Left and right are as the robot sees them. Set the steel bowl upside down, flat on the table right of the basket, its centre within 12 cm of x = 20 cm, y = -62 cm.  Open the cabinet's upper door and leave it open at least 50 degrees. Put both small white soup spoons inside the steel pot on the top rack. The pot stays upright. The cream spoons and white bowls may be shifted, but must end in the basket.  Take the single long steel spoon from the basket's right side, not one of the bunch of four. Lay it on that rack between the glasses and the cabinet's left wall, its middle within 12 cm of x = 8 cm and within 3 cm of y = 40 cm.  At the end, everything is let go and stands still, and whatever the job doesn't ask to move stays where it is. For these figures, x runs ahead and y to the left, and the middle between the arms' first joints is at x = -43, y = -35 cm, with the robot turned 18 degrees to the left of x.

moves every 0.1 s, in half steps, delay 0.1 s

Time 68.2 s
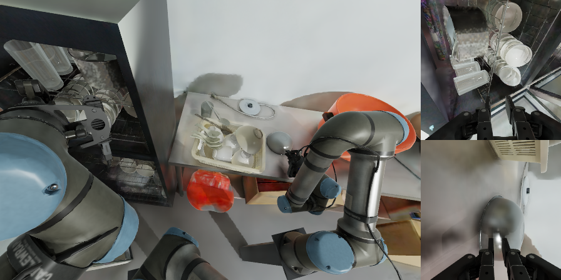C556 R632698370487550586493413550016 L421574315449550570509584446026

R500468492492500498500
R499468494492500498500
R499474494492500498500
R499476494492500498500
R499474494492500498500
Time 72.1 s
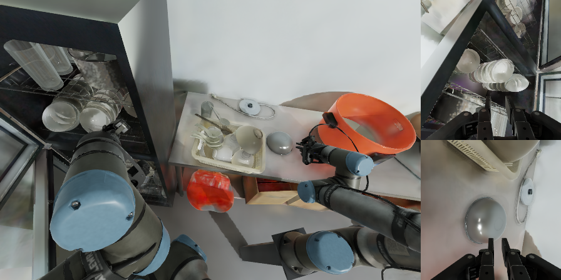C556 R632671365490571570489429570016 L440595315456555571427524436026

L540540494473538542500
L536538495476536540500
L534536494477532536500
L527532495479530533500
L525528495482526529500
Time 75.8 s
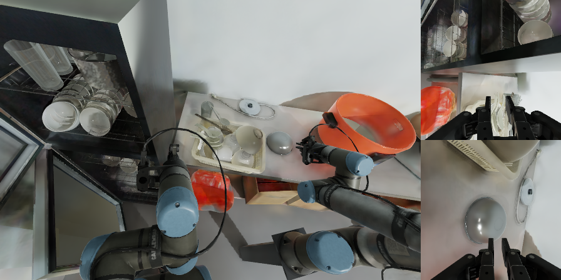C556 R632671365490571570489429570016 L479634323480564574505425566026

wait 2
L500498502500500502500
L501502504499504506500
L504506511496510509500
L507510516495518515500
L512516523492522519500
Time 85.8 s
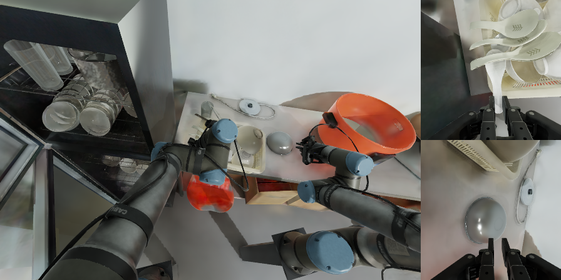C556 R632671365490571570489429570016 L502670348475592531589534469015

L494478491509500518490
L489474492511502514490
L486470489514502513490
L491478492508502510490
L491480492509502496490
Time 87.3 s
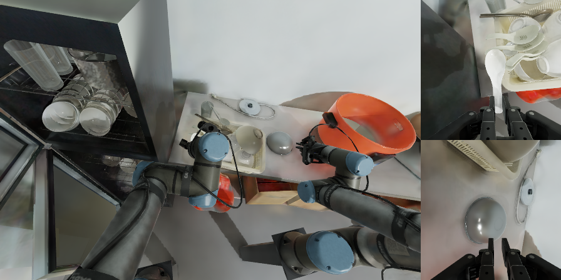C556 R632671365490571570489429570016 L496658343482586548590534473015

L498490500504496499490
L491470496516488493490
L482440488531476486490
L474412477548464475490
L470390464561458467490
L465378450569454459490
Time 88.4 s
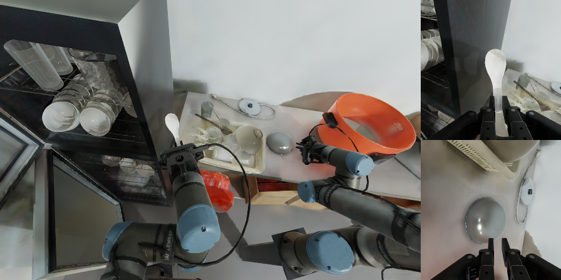C556 R632671365490571570489429570016 L485619324477538590594483531015

L481440429547484466490
L489464453529492479490
L496486481512496490490
L499496494
hold
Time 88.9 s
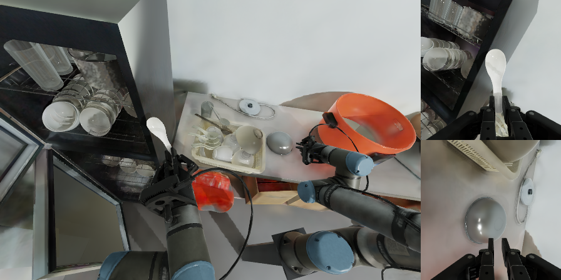C556 R632671365490571570489429570016 L482608312474517595585456531015

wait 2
L500498502
L495494505504498493490
L488486508509496485490
L480478510515492476490
L473470511520488469490
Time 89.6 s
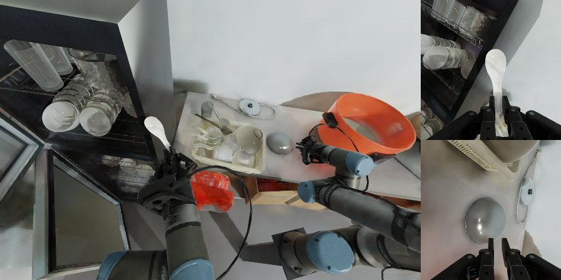C556 R632671365490571570489429570016 L481607313473516595581450531015

L469464514526486462490
L462458515529486457490
L458454516532486453490
L453450513534486450490
L451448513539486448490
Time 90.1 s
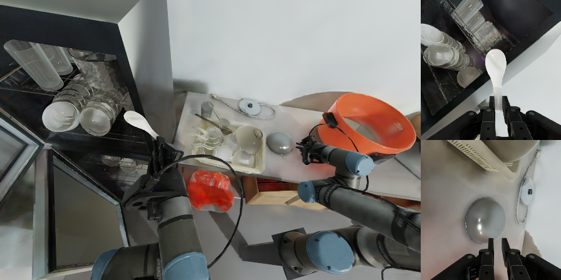C556 R632671365490571570489429570016 L473598316467505594558422525015

L447446510541488449490
L447446510543490449490
L446446506543492449490
L446446504545494450490
L449448500544496452490
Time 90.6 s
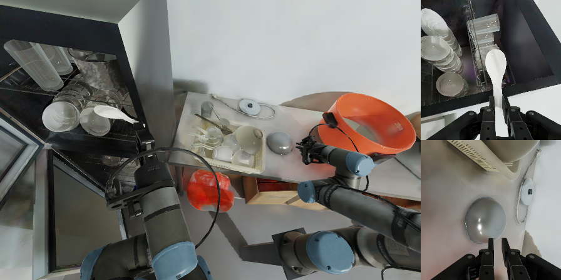C556 R632671365490571570489429570016 L461586318458490590520402499015

L451450499543498456490
L454454497541498459490
L456456495538500465490
L460462494535502468490
L465466493532502474490
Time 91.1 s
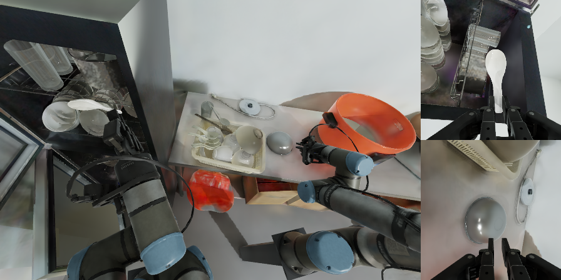C556 R632671365490571570489429570016 L451576317451477584488406467015

L471472492529502477490
L476478495522502482490
L483484495517502487490
L490488498510502492490
L494494499
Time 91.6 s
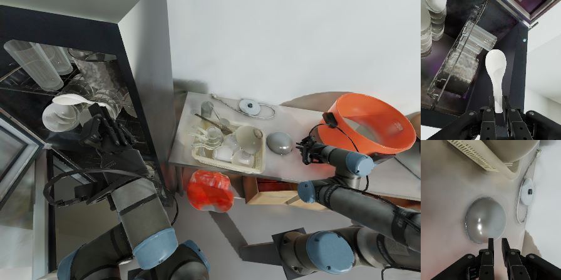C556 R632671365490571570489429570016 L445570316449469580473417451015

hold
hold
hold
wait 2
L498496500505502497490
L498494502510506492490
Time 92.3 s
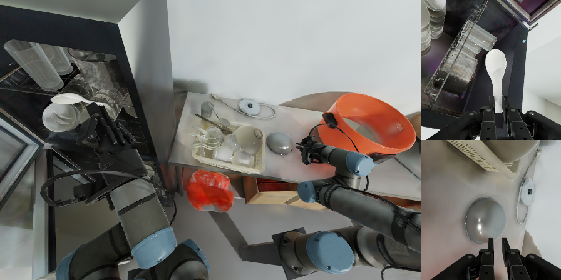C556 R632671365490571570489429570016 L445570316449469580472418450015

L495490505515508485490
L493488507518512481490
L490486508521514478490
L490484508525516474490
L490482510526518470490
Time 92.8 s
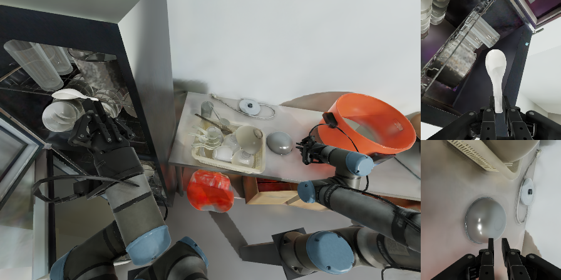C556 R632671365490571570489429570016 L443567317451465580457430443015

L488482510529520469490
L486482508529524469490
L486484509531526467490
L486484508529526467490
L486486509529526467490
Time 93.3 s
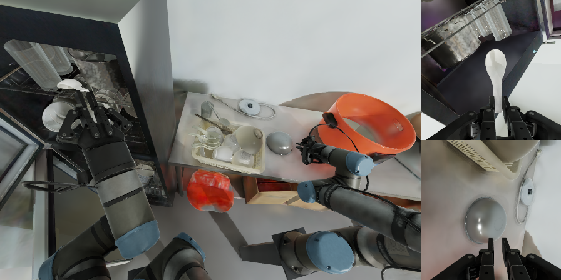C556 R632671365490571570489429570016 L441563319455458579433457440015

L486488508527528469490
L486490508525528468490
L487492506523528468490
L487494506522526470490
L487496506520526473490
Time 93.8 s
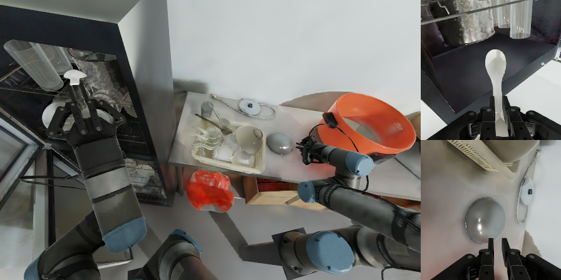C556 R632671365490571570489429570016 L438561320461453579414488451015

L489498506517524477490
L489498504514522478490
L491500504512518480490
L493500503509514485490
L495502503506512489490
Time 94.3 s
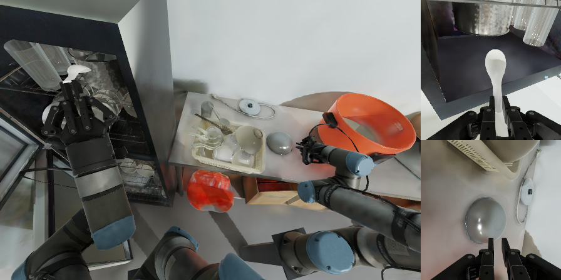C556 R632671365490571570489429570016 L435560321466450580406510466015

L496500501503508494490
hold
hold
hold
hold
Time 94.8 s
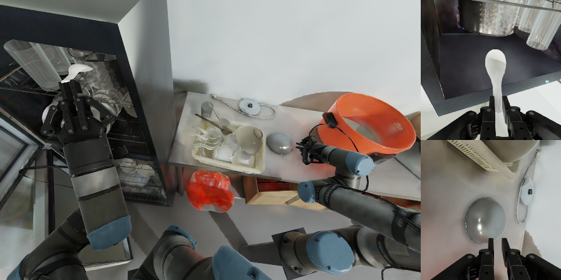C556 R632671365490571570489429570016 L435560321468449580405514471015

hold
L500500502502502498490
L498496502505508493490
L495492503509516485490
L491490502512522480490
L489490504515528476490
L489490504515530474490
L489492504513530474490
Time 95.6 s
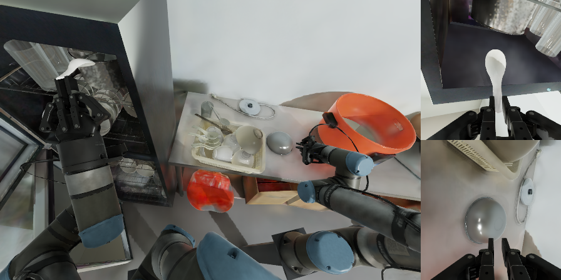C556 R632671365490571570489429570016 L433558322473446580405528487015

L489496504511528478490
L489500502508522481490
L493500503504516489490
L498500502501506494490
hold
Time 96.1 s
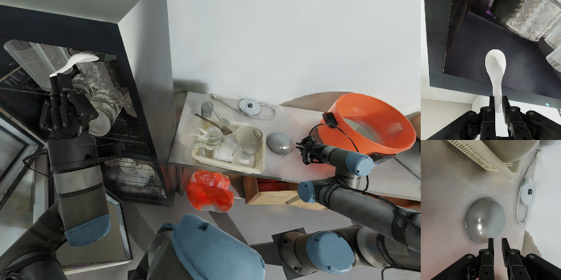C556 R632671365490571570489429570016 L432557323479444581409542506015

hold
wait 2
L497500504
L488498518494500499490
L476496540488500500490
L465494564480502498490
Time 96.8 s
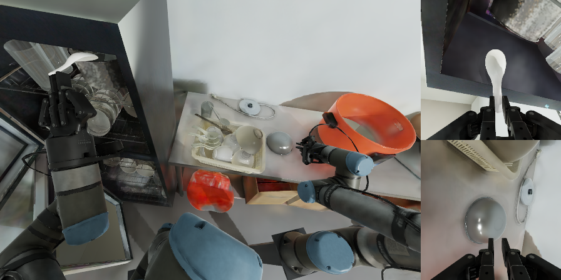C556 R632671365490571570489429570016 L430557325479446582410543505015

L460494582476504499490
L460496598472504499490
L464500609467506500490
L473506617465508501490
L483510619465512503490
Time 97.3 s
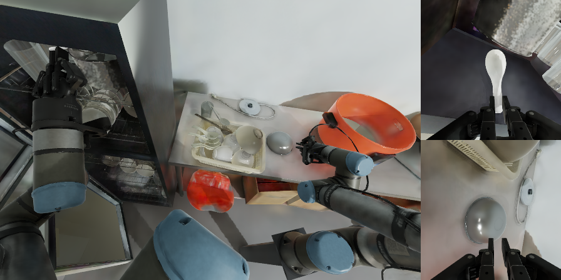C556 R632671365490571570489429570016 L422557345481465592410544499015

L495514617466514506490
L505516611468516506490
L511518598472514507490
L514518582476514506490
L514514562483510505490
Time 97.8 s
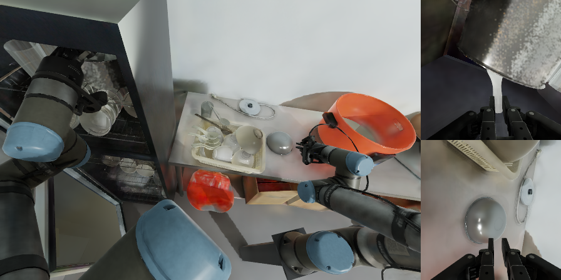C556 R632671365490571570489429570016 L422560370493488599408540498015

L511508539489508502490
L505504517496502501490
L501502504
hold
hold
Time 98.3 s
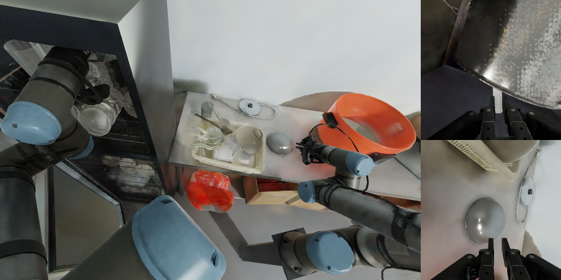C556 R632671365490571570489429570016 L423562376497494600408538499015

hold
L500500500500500500514
L500500500500500500512
L500500500500500500512
L500500500500500500505
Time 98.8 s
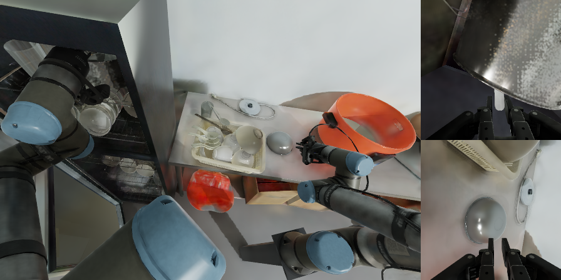C556 R632671365490571570489429570016 L423562376497495600408538499025

hold
hold
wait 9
L497498493
L494494480504496499500
L488490457511492496500
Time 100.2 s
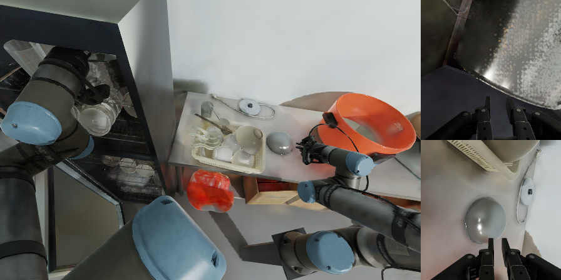C556 R632671365490571570489429570016 L423561376497494600408538499027

L484486436519488496500
L482482415525486495500
L487482400530486494500
L495482389534486494500
L507486383536486495500
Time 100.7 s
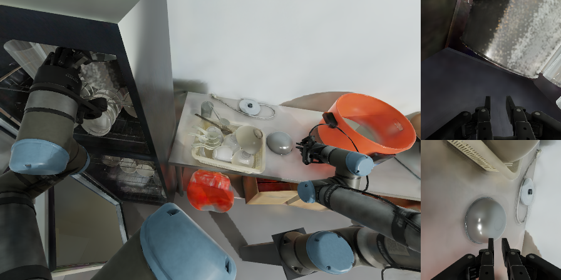C556 R632671365490571570489429570016 L421558359487477597409542498027

L517490381535488497500
L527496383533492498500
L533500392531494500500
L539504406528496501500
L538506422524496503500
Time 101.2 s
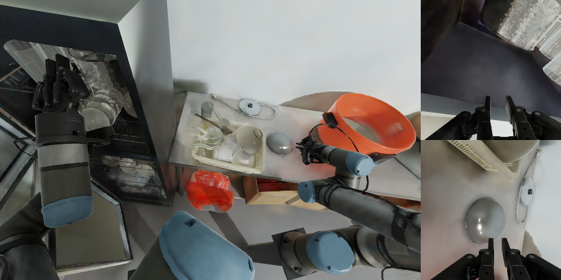C556 R632671365490571570489429570016 L426557333480453586410544503027

L530506441518498503500
L519504463510500502500
L507502485
hold
hold
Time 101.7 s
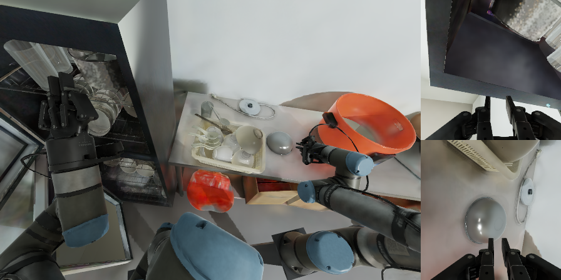C556 R632671365490571570489429570016 L432557323480445581409542506027

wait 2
L500500500500498500500
L504500499499492506500
L509500498495484513500
L511500496492476521500
L513502496489472524500
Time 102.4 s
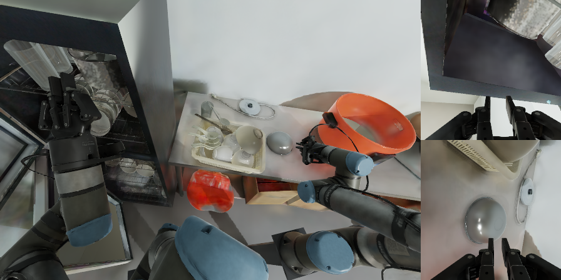C556 R632671365490571570489429570016 L432557323478445580407537500027

L513506496487470526500
L513508494485470526500
L511508494486472522500
L509508496488478518500
L506506499491486513500
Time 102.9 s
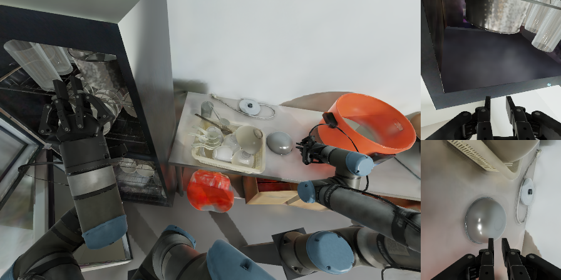C556 R632671365490571570489429570016 L435559322470448580405519477027

L502504498495494505500
hold
hold
hold
hold
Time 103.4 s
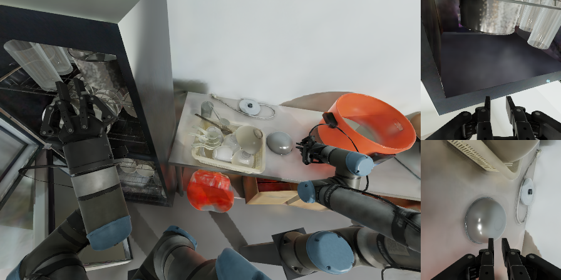C556 R632671365490571570489429570016 L435559321468450580405514471027

L506500503
L521504506497502493500
L544512513492504486500
L566526515485506481500
L587542515478506479500
L602562510469508480500
L614582502462508484500
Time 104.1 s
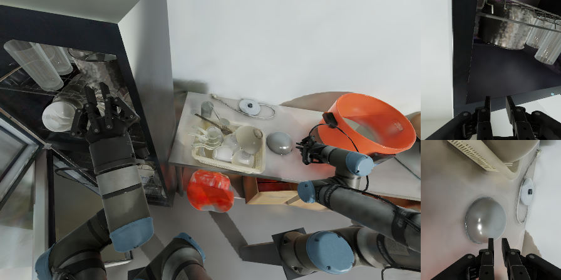C556 R632671365490571570489429570016 L448565324465462586407522472027

L616600492455510491500
L614610480451510499500
L604610467452510505500
L589598460457510510500
L567578462467510512500
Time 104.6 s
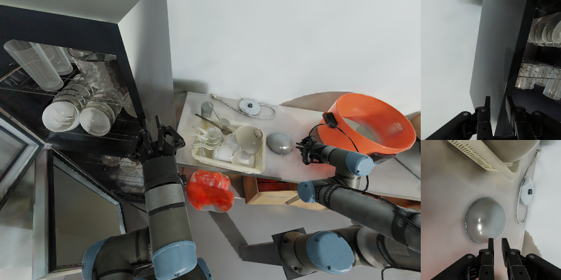C556 R632671365490571570489429570016 L473588321471496596405516472027

L542548474478508510500
L519522487491504506500
L505504497
hold
hold
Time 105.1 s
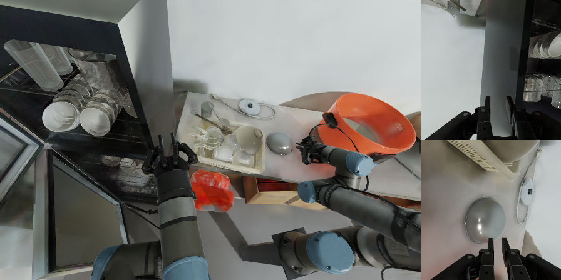C556 R632671365490571570489429570016 L480596317475507597404507474027

hold
L501502504498500500500
L502504519491500502500
L506506542482502507500
L512508565475506513500
L518516585468508518500
L525526601459510521500
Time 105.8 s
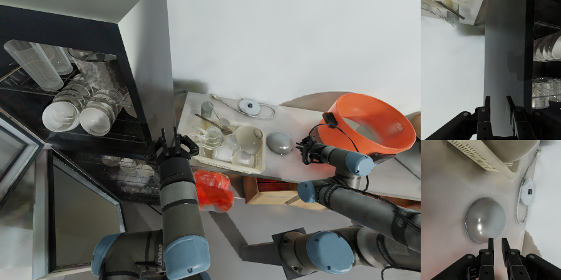C556 R632671365490571570489429570016 L481598325476517596403499476027

L531536614452514525500
L539546622448518528500
L549558626444522534500
L561572626440526535500
L570584622437530539500
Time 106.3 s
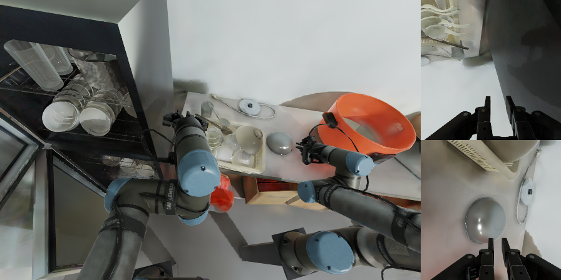C556 R632671365490571570489429570016 L488606348480545587404475491027

L578596613435534538500
L584604602435538540500
L589612589435540540500
L591616575437544541500
L592620561437544539500
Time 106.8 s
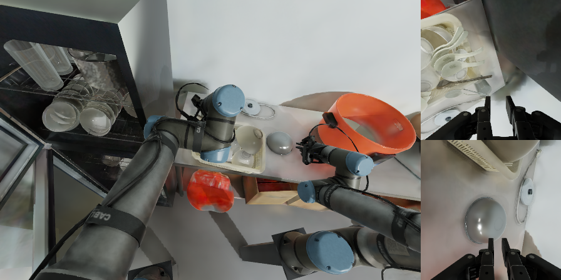C556 R632671365490571570489429570016 L507631375480580557422452540027

L591618546440546535500
L588616531443544532500
L582610518445542530500
L572600508450540527500
L565588503455536524500
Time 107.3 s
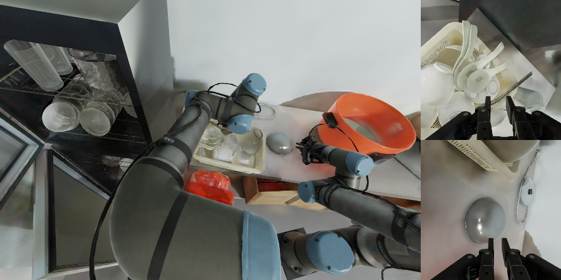C556 R632671365490571570489429570016 L527657383471593525455464582027

L554576496462532519500
L544562494469524514500
L532548492478518510500
L519528496487512506500
L511512498495506503500
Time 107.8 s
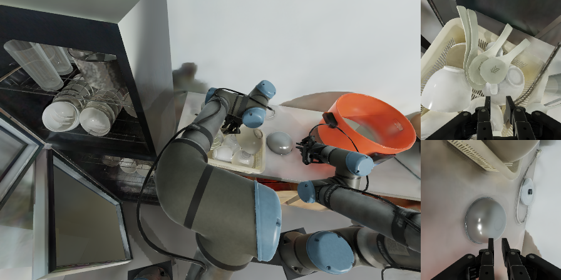C556 R632671365490571570489429570016 L536671382463593508476483595027

hold
hold
hold
hold
L496510501502500500495
L490520498504500501495
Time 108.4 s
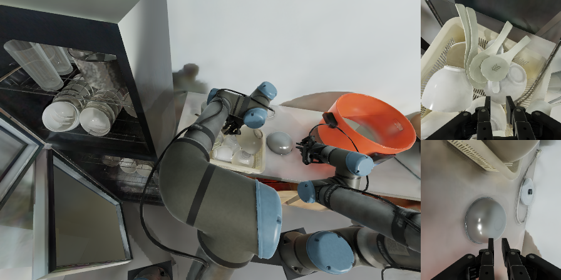C556 R632671365490571570489429570016 L537673382462592507479484596027

L486526497506498503495
L486520497506498503500
L488514498506498501500
L491516496
L492508498504500501500
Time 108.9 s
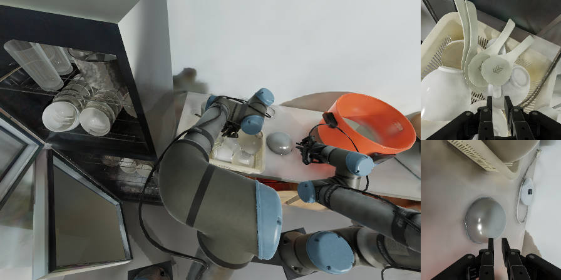C556 R632671365490571570489429570016 L535678381461592510478480596022

L492508500
L490510500
L492510500
L492510500
L492508500
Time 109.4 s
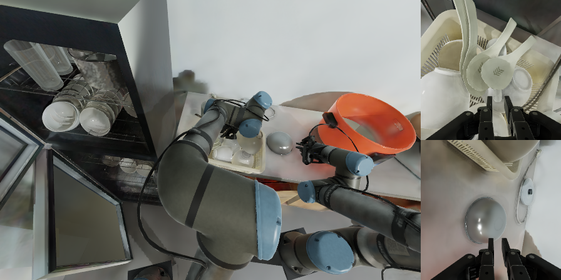C556 R632671365490571570489429570016 L534681381461591511478479595022

L492510500
L492510500
L494508499
L494506499
L494506499
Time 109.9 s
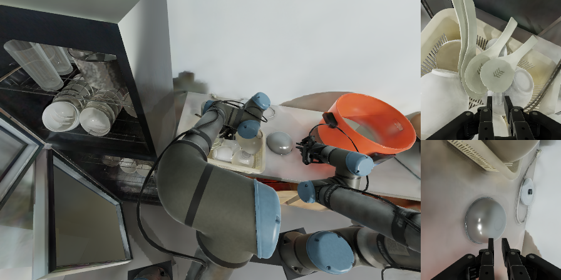C556 R632671365490571570489429570016 L533682381461591511478479595022

L494506501
L494508499
L494506501
L494508499
L494506501
